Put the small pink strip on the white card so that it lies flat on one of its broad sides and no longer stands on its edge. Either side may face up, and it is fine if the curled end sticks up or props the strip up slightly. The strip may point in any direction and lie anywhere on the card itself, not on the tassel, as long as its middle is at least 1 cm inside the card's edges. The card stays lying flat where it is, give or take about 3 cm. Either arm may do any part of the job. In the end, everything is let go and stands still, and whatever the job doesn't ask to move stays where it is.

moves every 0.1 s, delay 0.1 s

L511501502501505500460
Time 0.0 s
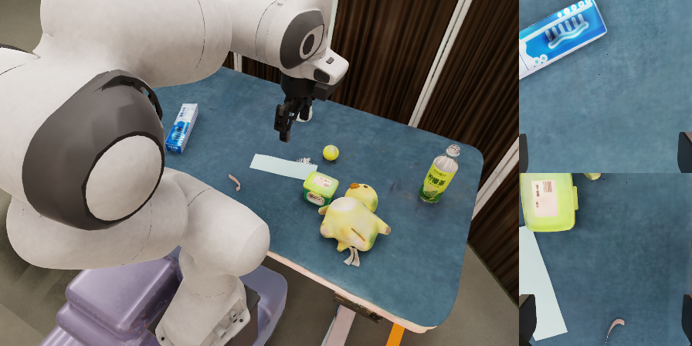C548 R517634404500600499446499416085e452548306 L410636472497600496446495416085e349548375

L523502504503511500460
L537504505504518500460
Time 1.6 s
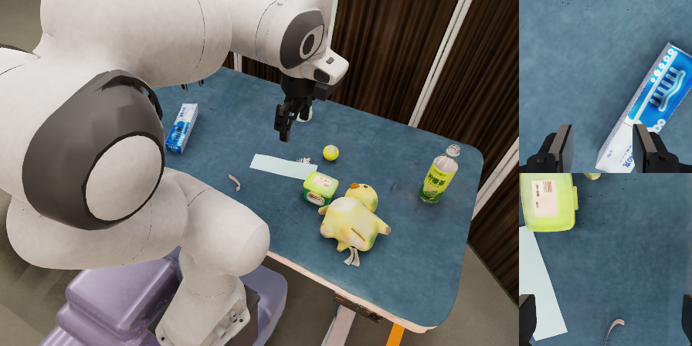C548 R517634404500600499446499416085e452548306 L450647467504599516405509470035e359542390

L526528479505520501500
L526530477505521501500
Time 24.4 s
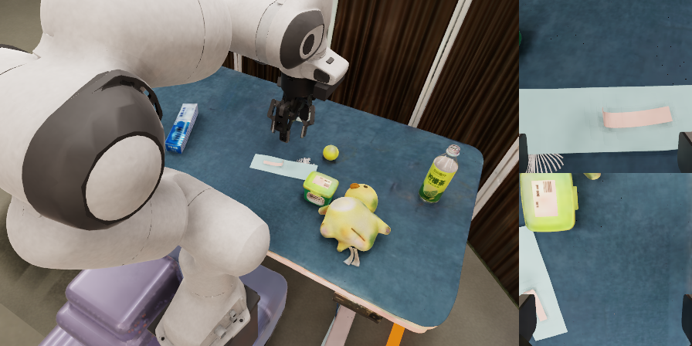C548 R517634404500600499446499416085e452548306 L518685456483574435405504530085e423600459

done
